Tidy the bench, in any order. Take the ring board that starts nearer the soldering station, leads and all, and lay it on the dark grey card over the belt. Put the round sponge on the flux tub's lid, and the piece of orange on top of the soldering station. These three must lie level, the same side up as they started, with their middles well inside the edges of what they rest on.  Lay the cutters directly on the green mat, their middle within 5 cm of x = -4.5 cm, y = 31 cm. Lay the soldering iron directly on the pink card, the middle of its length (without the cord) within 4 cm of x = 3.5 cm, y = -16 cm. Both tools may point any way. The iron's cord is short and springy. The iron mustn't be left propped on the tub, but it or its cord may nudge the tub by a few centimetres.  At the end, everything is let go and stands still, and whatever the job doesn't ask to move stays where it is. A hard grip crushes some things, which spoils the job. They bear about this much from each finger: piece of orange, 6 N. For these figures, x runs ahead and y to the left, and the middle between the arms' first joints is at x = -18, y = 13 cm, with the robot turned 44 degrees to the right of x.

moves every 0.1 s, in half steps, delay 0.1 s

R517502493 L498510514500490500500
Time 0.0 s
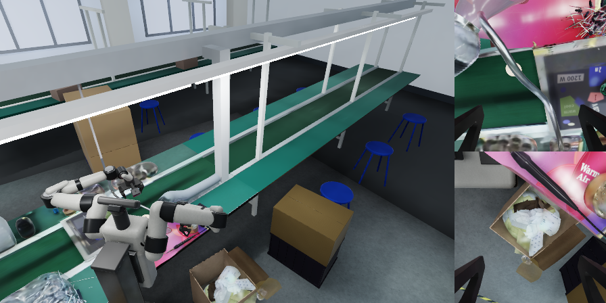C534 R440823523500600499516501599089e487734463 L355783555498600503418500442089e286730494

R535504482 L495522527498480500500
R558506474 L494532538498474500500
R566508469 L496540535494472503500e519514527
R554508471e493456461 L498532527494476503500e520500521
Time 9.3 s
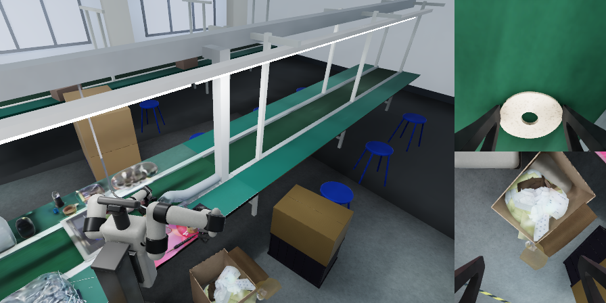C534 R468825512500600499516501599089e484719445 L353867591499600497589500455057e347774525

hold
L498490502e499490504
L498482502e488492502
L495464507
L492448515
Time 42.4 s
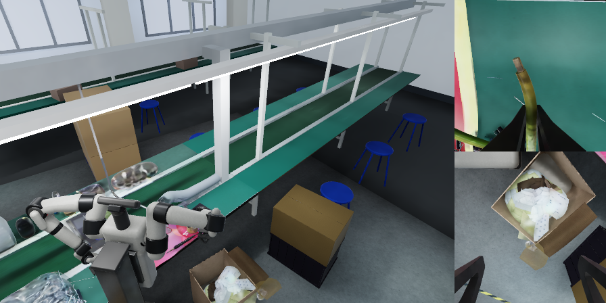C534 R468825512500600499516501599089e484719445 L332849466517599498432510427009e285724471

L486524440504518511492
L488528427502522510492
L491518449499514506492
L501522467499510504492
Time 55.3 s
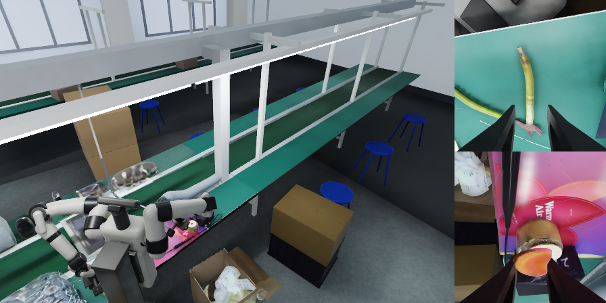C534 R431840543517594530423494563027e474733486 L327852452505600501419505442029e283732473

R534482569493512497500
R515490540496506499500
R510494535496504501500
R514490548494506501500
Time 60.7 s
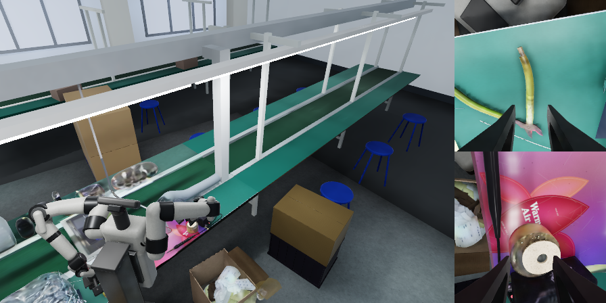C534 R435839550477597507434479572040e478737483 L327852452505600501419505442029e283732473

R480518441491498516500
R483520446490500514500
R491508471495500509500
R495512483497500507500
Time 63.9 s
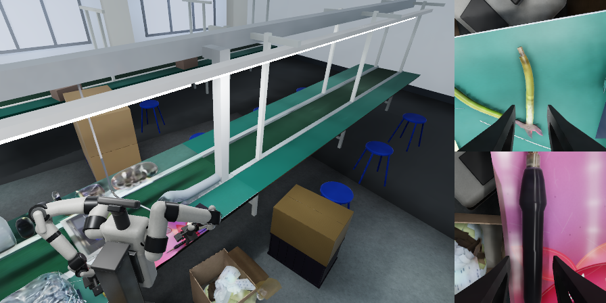C534 R429862533461592499437474573040e478752483 L327852452505600501419505442029e283732473

R495510497498500500460
R495510497498500500460
R491506497498500502475
R493506495498500500483
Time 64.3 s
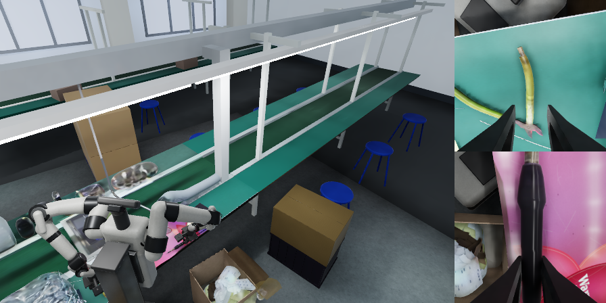C534 R430863533461592499437474573018e478752483 L327852452505600501419505442029e283732473

R493506495498500500483
R493504495498500500483
R491498495
R491492497
R494484501
R496478503
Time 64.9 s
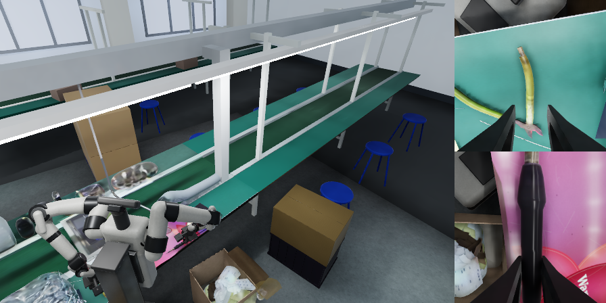C534 R429863533461592499437474573018e478752483 L327852452505600501419505442029e283732473

R503482504
R504490501
R500494500
R498494498
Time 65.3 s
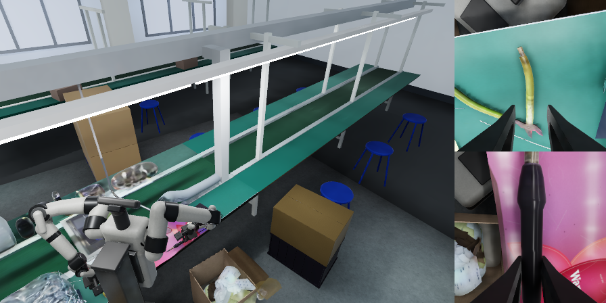C534 R429861534461592499437474573018e478751482 L327852452505600501419505442029e283732473

R498494498
R498496500
hold
hold
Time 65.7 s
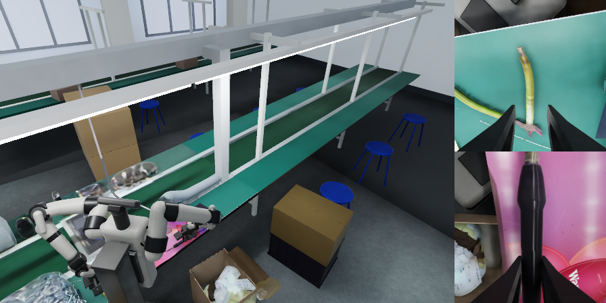C534 R429860534461592499437474573018e478751482 L327852452505600501419505442029e283732473

hold
R493490505503506504490
R488482512507512505490
R485480519511522506490
R485482519512528508490
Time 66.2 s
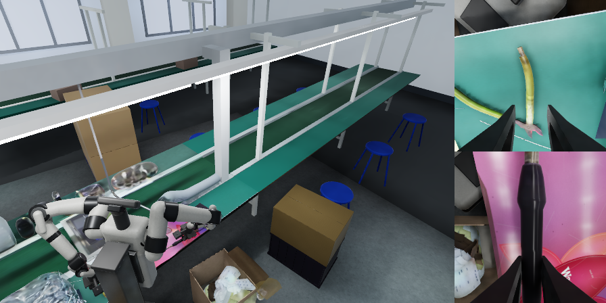C534 R427858535459591504442471576018e479750481 L327852452505600501419505442029e283732473

R488492514512530510490
R490500512514530508490
R489510506514530508490
R487512506514528508490
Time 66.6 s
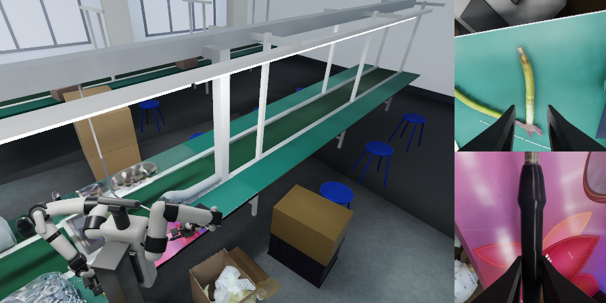C534 R425855540457587522461460583018e481750478 L327852452505600501419505442029e283732473

R489518506509526505490
R490522504507520503490
R492518499505510503490
R488514500
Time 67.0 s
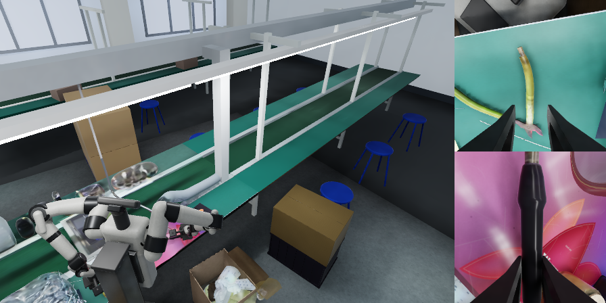C534 R424858541459584535476453585018e481753477 L327852452505600501419505442029e283732473

R492514503
R495514505
R494510503
R496508503
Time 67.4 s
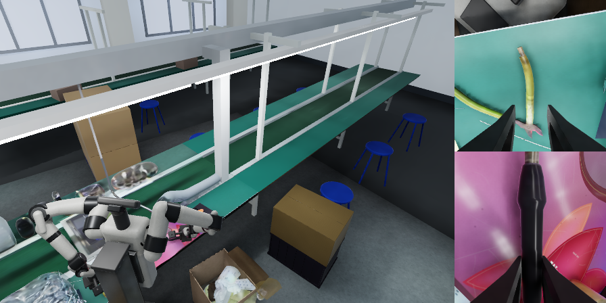C534 R423861540459584534477454586018e480755477 L327852452505600501419505442029e283732473

R496510503
R498510502
R496510501
R496508503
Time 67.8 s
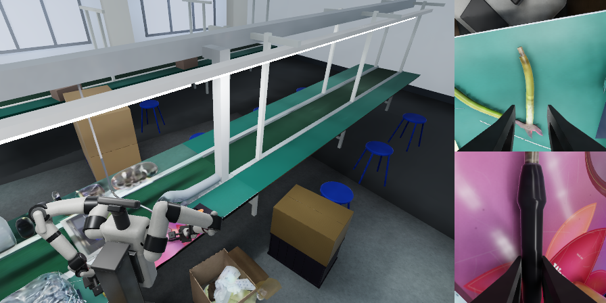C534 R423862540459584534477454586018e480756478 L327852452505600501419505442029e283732473

R496506503502500500519
R496504503502500500519
R496504503500500500516
R500506498
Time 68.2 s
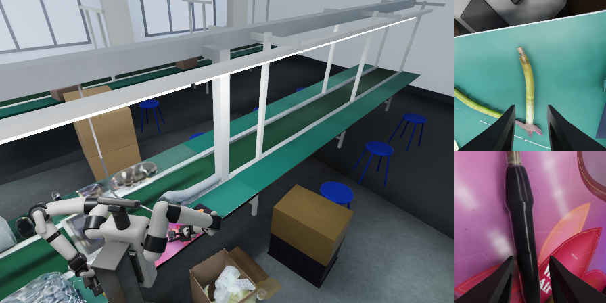C534 R422861542458584536478452585034e480757478 L327852452505600501419505442029e283732473

R499508496
R500508498
R500506498
R499508496
R499508496
R500506498
R500506498
R499508496
R499506496
R500506498
R500506498
R500506498
R500506498
R500506498
R500506498
R499506496
R503500493
R507492493
R519466483
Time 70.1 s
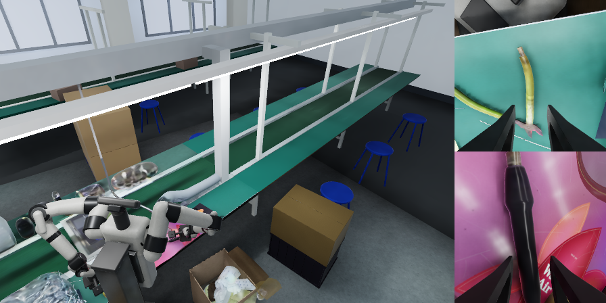C534 R422861542458584536478453585035e480756477 L327852452505600501419505442029e283732473

R532444476
R541434477
R541436479
R524462484
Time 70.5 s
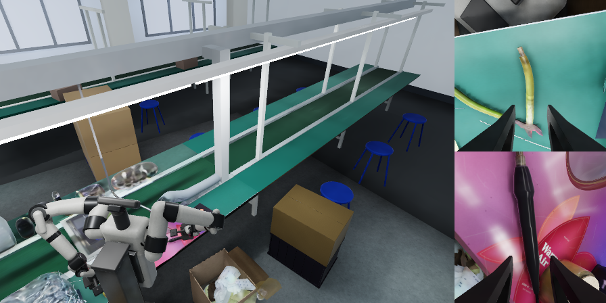C534 R427851537459584536477453585035e483747472 L327852452505600501419505442029e283732473

R511488494
R497500496
R495500497
R495500497
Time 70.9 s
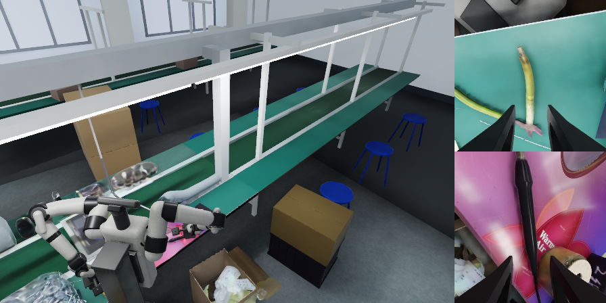C534 R430848536460584536477453585035e485743470 L327852452505600501419505442029e283732473

R495500497
R496500499
hold
hold
hold
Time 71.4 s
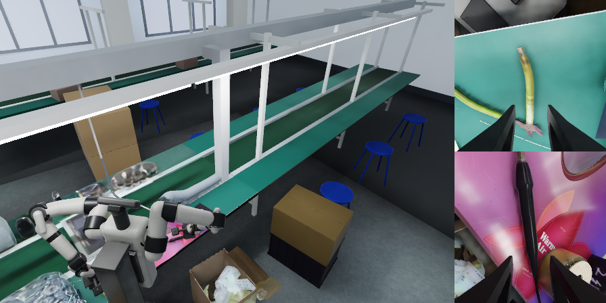C534 R430848536459584536477453585035e485743470 L327852452505600501419505442029e283732473

hold
hold
hold
hold
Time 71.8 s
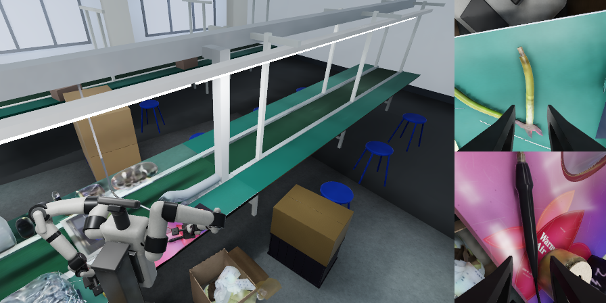C534 R430848536459584536477453585035e485743470 L327852452505600501419505442029e283732473

hold
hold
hold
hold
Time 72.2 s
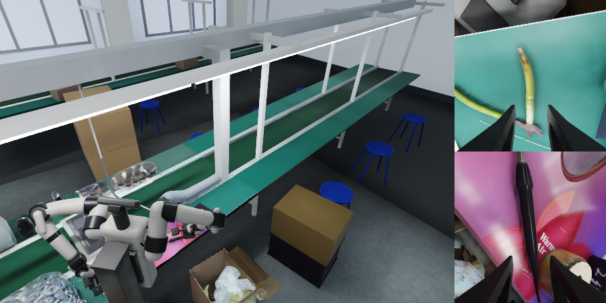C534 R430848536459584536477453585035e485743470 L327852452505600501419505442029e283732473

done
